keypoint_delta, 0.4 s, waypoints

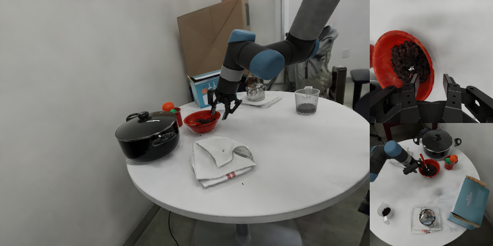R 78 283 679, -35 91 22, 77 41 -49, 40. Camera 361, -9 40 91, 98 22 0

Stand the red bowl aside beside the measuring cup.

R489526507496498502503502498
